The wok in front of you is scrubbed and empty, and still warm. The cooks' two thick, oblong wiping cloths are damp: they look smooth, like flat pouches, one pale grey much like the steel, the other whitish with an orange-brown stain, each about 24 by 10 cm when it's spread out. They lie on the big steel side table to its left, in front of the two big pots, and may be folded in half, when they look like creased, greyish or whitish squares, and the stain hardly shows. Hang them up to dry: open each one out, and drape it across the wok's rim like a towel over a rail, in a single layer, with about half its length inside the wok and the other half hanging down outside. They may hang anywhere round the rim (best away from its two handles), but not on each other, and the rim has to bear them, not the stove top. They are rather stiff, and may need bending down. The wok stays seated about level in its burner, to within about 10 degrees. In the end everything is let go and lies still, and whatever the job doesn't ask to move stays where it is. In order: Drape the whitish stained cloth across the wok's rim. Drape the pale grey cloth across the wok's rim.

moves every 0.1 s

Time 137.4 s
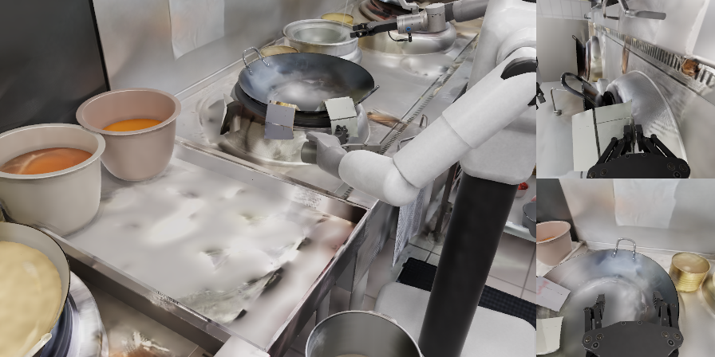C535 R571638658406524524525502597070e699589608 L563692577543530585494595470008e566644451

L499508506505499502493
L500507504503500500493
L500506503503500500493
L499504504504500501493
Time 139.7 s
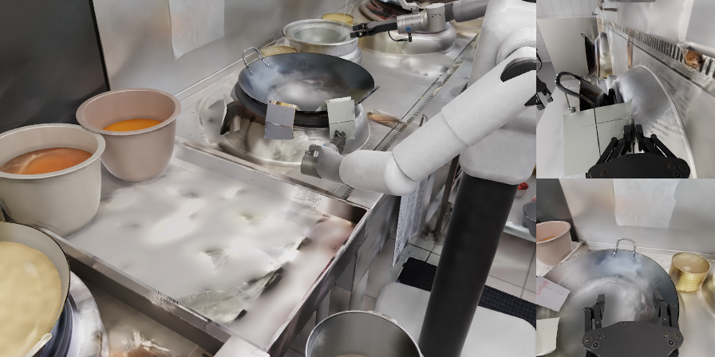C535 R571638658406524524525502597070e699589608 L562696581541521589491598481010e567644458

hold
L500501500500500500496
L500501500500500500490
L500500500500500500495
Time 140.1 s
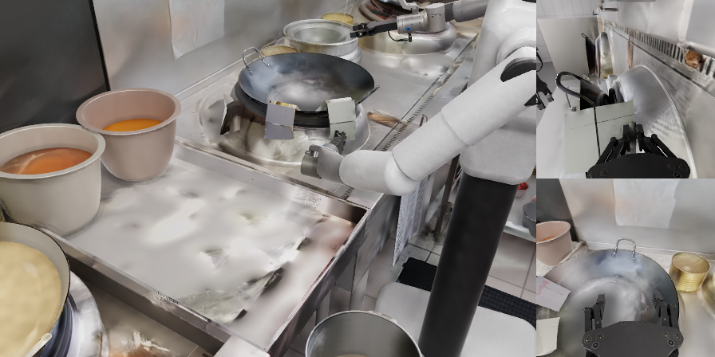C535 R571638658406524524525502597070e699589608 L562696581541521589491598481010e567644458

hold
hold
hold
L500500500500500500507
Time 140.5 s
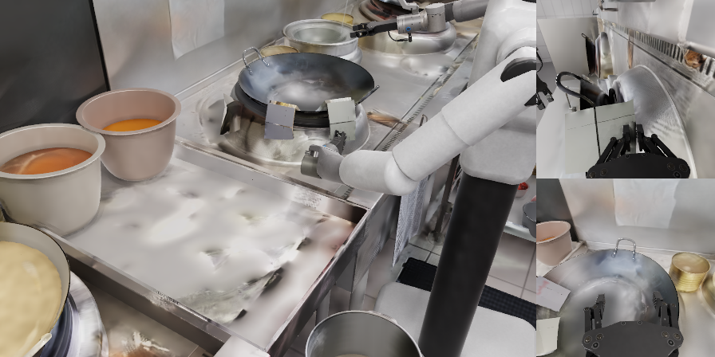C535 R571638658406524524525502597070e699589608 L562696581541521589491598481012e567644458

L500500500500500500507
L500500500500500500505
hold
hold
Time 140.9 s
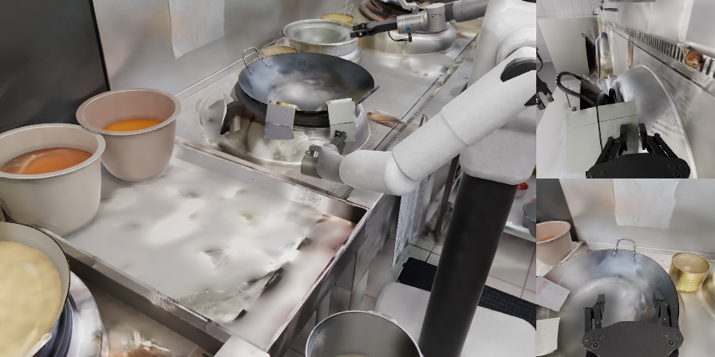C535 R571638658406524524525502597070e699589608 L562696581541521589491598481018e567644458

hold
L501499497500500500508
L502498493500500500508
L503497484500499499512
L505495477499499499508
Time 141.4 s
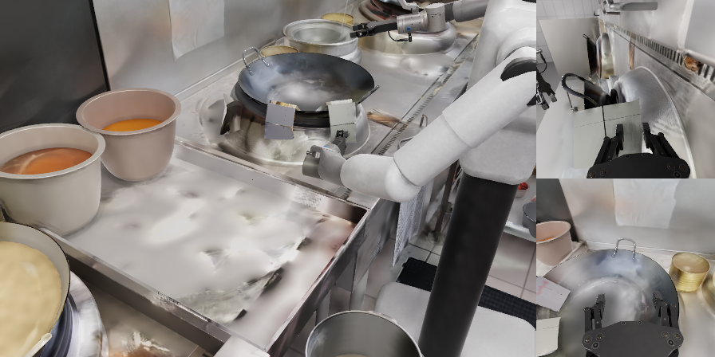C535 R571638658406524524525502597070e699589608 L563694576541521589491598481030e567644452

L503488471497500499508
L501479470495500499505
L496470469492500498500
L494464469491501497500
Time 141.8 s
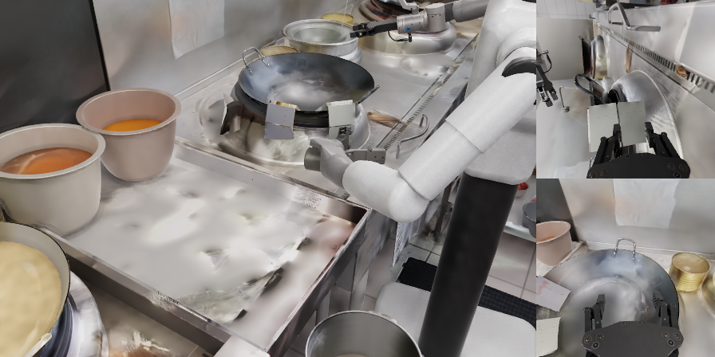C535 R571638658406524524525502597070e699589608 L563685564542529586495595471036e565642436

L491462471491501498500
L490463472490500499500
L492473480493500499500
L494482487496500500500
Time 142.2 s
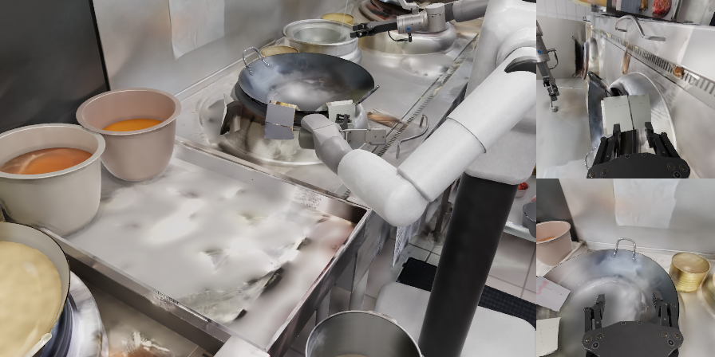C535 R571638658406524524525502597070e699589608 L560673555543537582498591460036e561636426

L497493493
L498498497
hold
hold
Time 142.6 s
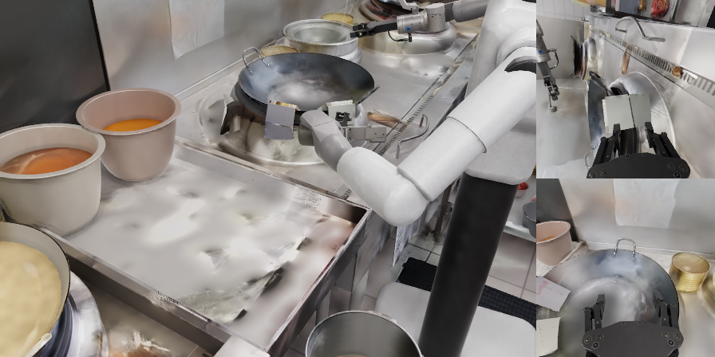C535 R571638658406524524525502597070e699589608 L559671554543538582498591459036e560634425

hold
hold
hold
hold
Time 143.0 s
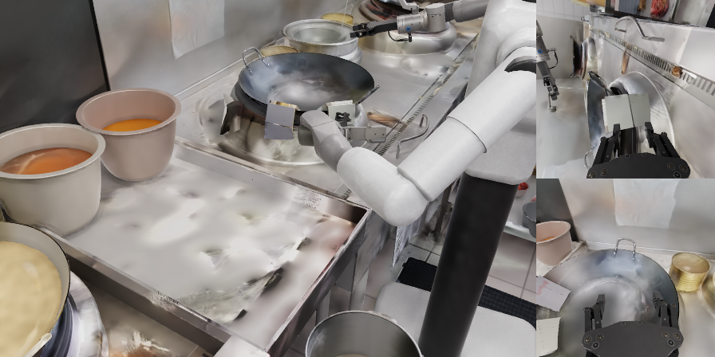C535 R571638658406524524525502597070e699589608 L559672553543538582498591459036e560634425

hold
hold
hold
hold
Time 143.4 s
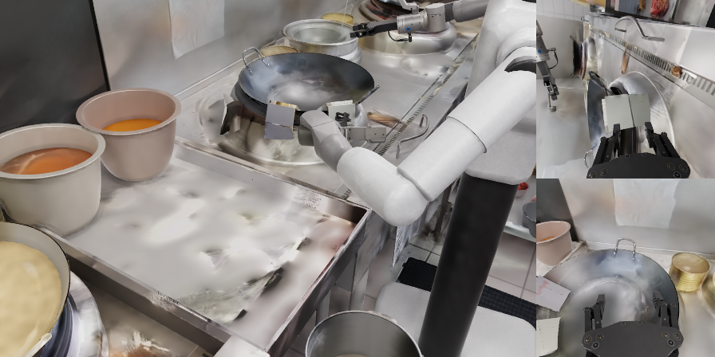C535 R571638658406524524525502597070e699589608 L559671553543538582498591459036e560634425

hold
hold
hold
hold
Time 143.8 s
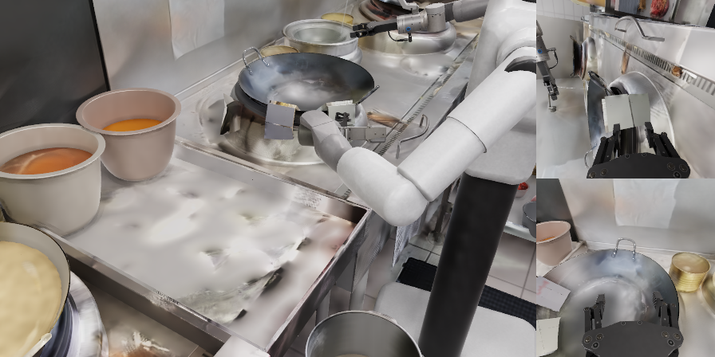C535 R571638658406524524525502597070e699589608 L559671553543538582498591459036e560634425

done
